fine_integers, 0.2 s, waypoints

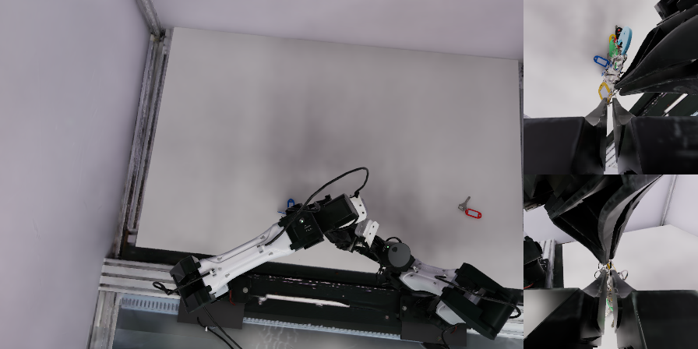R 187 50 194, 34 92 22, 94 -34 -1, 1. L 193 75 213, 34 -22 -91, -87 -45 -21, 3. Camera 11 173 1369, 23 3 -97, 11 -99 0
18653,4972,19403,-12669,-8768,-15794,140,19256,7526,21261,25909,-16366,6535,335

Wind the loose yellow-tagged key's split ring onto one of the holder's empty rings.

19021,4678,19607,-12710,-8560,-16004,0,19740,7541,21802,25783,-16325,7189,0
